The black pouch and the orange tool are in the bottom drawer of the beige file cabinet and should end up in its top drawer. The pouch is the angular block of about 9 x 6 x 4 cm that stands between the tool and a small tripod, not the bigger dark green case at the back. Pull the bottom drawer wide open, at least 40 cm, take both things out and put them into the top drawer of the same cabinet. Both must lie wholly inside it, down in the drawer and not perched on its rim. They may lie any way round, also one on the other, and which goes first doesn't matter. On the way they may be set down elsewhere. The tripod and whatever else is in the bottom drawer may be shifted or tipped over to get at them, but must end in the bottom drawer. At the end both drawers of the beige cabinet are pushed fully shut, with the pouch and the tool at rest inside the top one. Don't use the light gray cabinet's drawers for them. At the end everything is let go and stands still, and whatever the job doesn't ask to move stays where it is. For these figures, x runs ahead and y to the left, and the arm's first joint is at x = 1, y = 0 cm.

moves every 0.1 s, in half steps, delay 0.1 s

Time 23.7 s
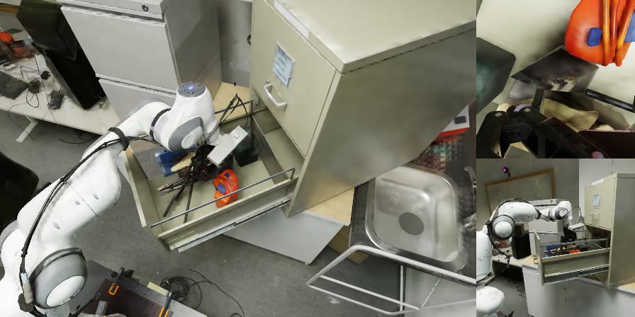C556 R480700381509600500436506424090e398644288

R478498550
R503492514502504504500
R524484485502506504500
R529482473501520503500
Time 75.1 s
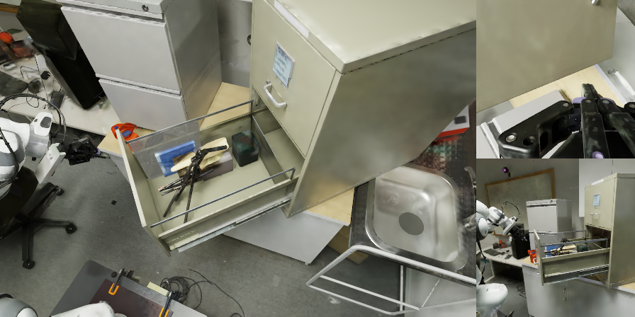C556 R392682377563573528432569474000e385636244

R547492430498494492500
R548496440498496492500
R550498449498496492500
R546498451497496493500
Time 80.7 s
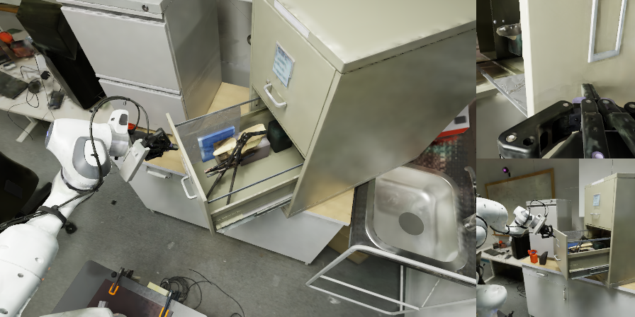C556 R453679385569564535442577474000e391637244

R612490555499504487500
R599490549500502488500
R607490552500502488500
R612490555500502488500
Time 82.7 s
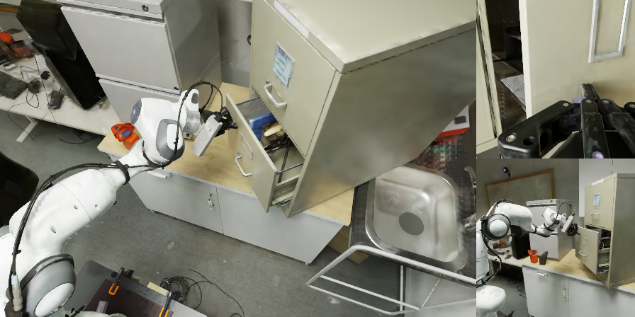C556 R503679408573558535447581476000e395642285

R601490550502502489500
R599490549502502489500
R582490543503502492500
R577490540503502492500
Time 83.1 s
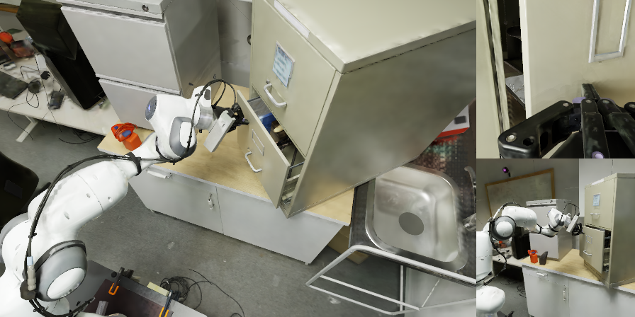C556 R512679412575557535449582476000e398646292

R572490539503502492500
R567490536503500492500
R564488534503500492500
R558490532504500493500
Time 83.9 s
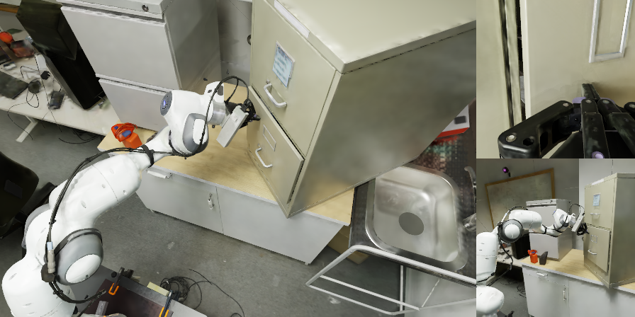C556 R520679415576556534450583476000e402651299

R536490521505500496500
R535490523505500496500
R534490522
R534490522
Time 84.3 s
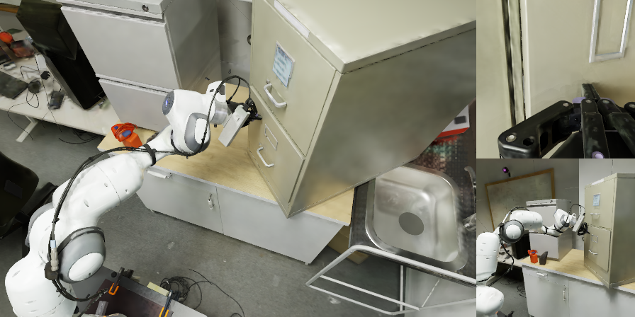C556 R521679416576555534450583476000e403651300

R534490522
R534490522
R535490520
R535490520
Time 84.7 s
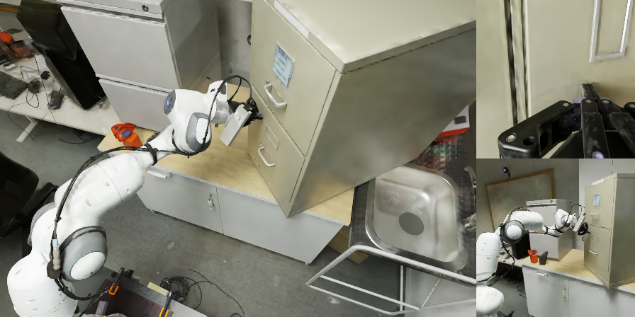C556 R522679417576555534450583476000e403652300

R536490521
R536490521
R536490521
R535490520
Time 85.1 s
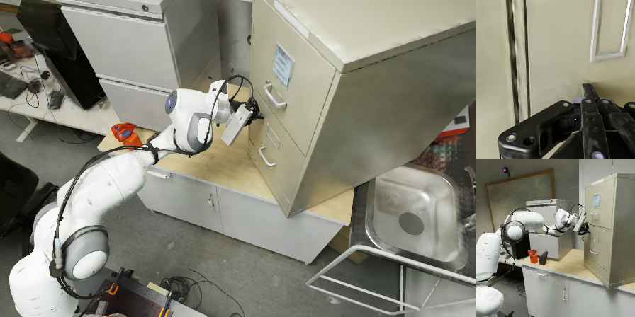C556 R523679417576555535450583476000e404653301

R535490520503500495500
R535490520503500495500
R535490520503500495500
R535490520503500495500
R535490520503500495500
R535490520503500495500
R535490520503500495500
R512482508503500495500
R490474494503500495500
R466462478503500495500
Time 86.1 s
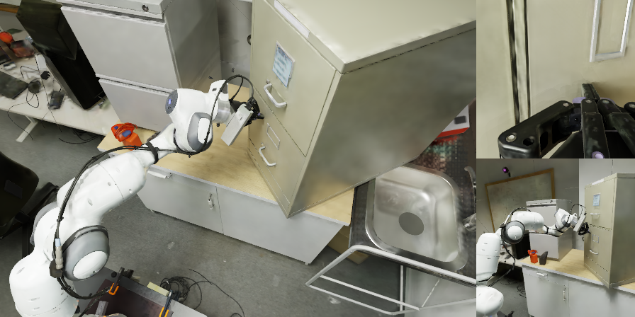C556 R522678417576555535451584476000e403652300

R444458462
R425466447
R436486452504504505500
R438470434504504505500
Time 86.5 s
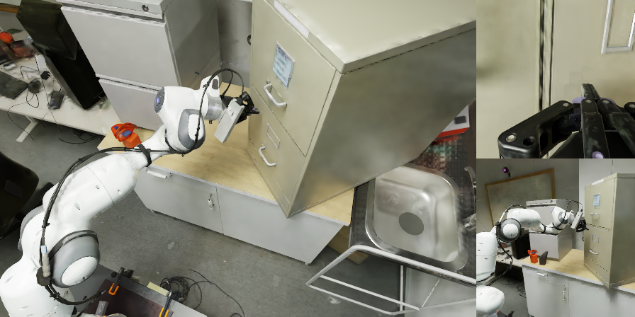C556 R516669414578550537455586477000e400648294

R441450422502504504500
R455420412503504502540
R466396409504504500540
R477386409506504499540
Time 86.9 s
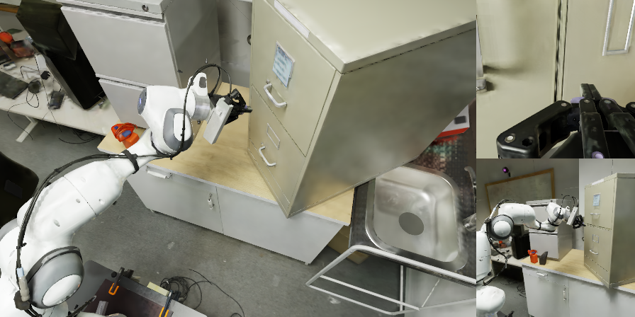C556 R510656406579548538457588479012e396642284

R486384415502504497534
R491388421500502496525
R497386427500502493516
R521424456499504494507
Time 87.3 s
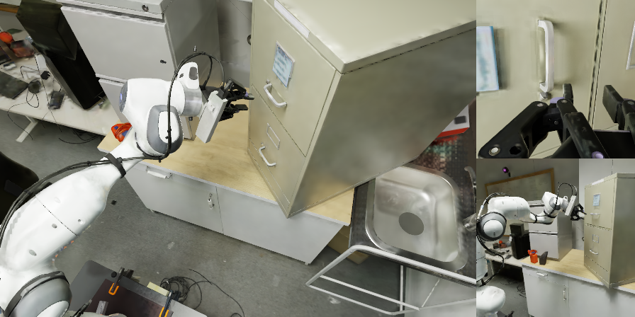C556 R510636394581543539461590482046e395639275

R542462482
R554502508
R560524524
R558528535
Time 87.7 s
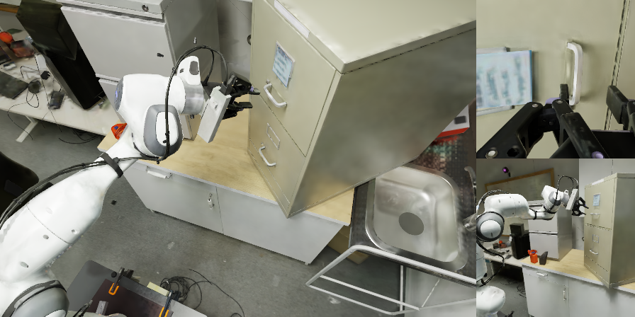C556 R515632390582543538461590482045e396639274

R553524536
R548516533
R534508524
R530504519
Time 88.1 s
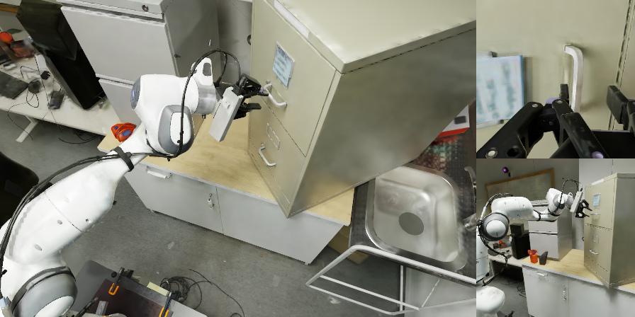C556 R521636394582543538461590482045e398641280

R527504517
R527506517
R527508517
R529508518
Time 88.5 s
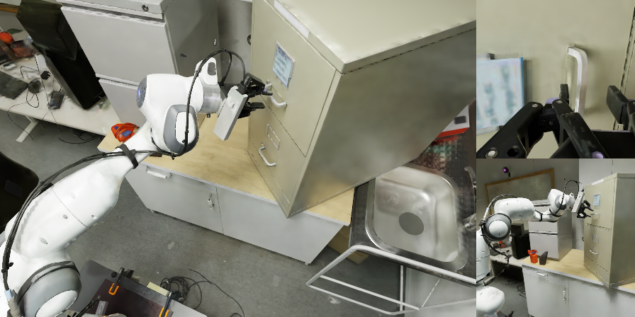C556 R523636395582543538461590482045e399642283

R527510517
R523506517
R517504514
R513502513
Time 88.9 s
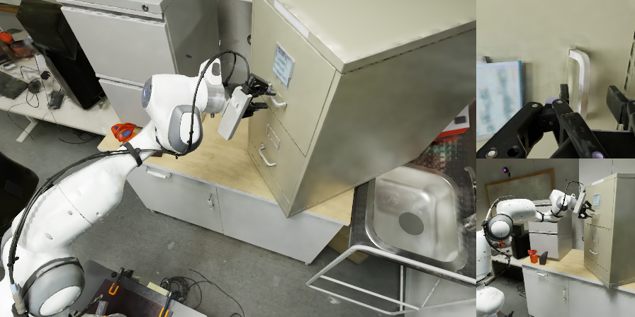C556 R525637396582543537462591482045e400643285

R510502511
R511502509502500501460
R509504508502500501460
R509504508500500500460
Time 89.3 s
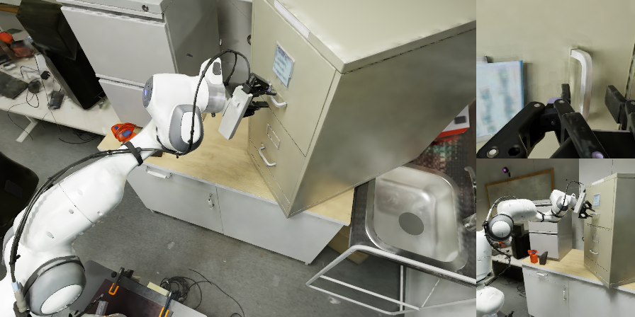C556 R526637396582542537461591482028e400643286

R505504508500500500468
R501502506500500500477
R498500503500498500486
R496500500500498500489
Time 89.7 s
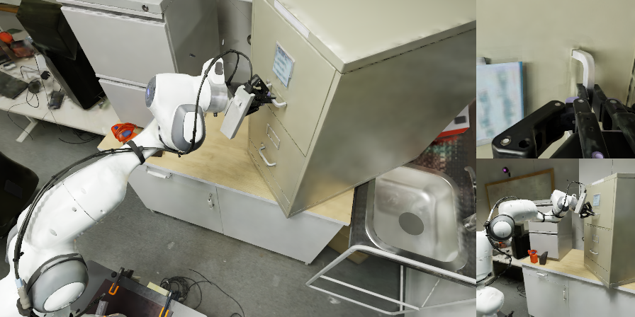C556 R527637397583542537462591482012e401644286

R496500500500498500489
R496500500500500500489
R496500500
R496500500
R496500500
R496500500
R496500500
R496500500
R496500500
R496500500
R496500500
R496500500
R496500500
R496500500
R483500494
R468500487
R444500476
R420502465
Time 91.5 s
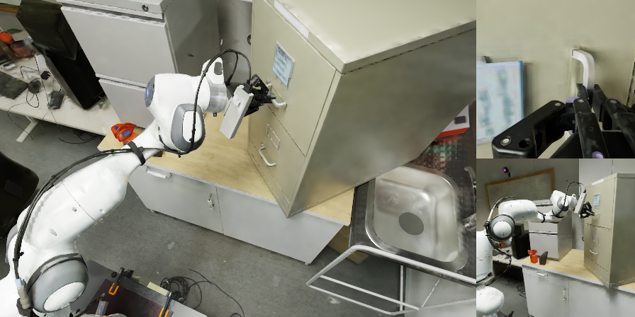C556 R526637397584541536463591482012e400643285

R396502455503496507490
R380502447502494508490
R381502448504494509490
R378502446504494509490
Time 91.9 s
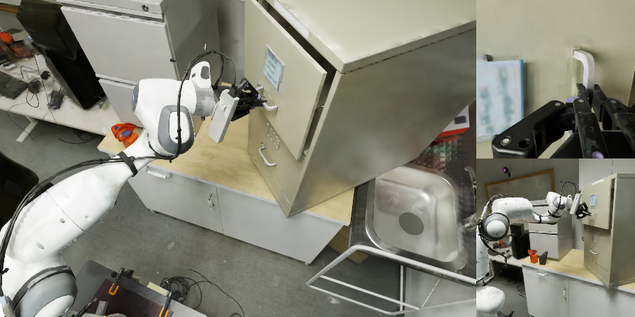C556 R515637392585539535465592482012e396639275

R375502444504494509490
R373502442502494508490
R370502440502494508490
R368502439502494508490
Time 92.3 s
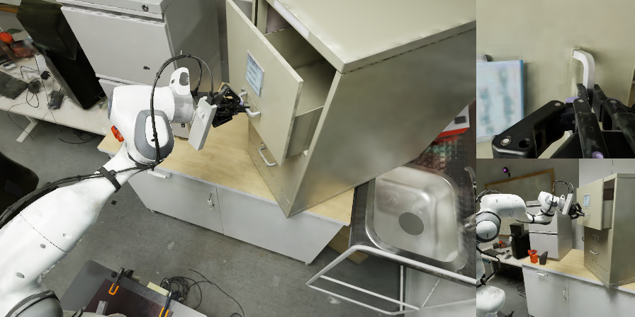C556 R504637387585540535464592482012e393637263

R370504440503494507490
R370504440503494507490
R370504440503496507490
R371504441503496507490
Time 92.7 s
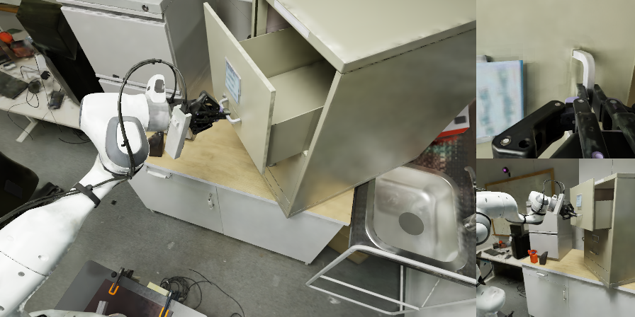C556 R491637380584541536463591482012e390636251

R372504440503496507490
R372504440502496504490
R374504441502496504490
R374504441502496504490
